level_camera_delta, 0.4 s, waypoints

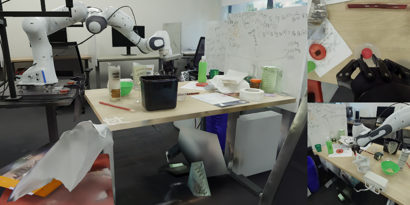R 120 324 1691, 20 98 -9, -88 14 -45, 39. Camera 382, 0 27 96, 100 0 0

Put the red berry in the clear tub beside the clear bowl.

R500500500500500500515
